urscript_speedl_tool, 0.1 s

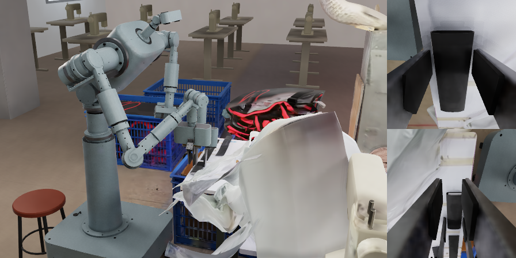R -2 750 1656, 3 99 14, -96 -1 26, 21. L 28 825 1793, -4 99 -14, 96 0 -27, 44. Camera 850, 0 34 94, 100 0 0

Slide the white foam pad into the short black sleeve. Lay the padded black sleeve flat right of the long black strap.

speedl(in_tool([0.000, 0.000, 0.000, 0.00, 0.00, 0.00]), a=5) # right
rq_move(196) # right
speedl(in_tool([-0.004, -0.002, 0.012, 0.00, 0.00, 0.00]), a=5) # left
rq_move(160) # left
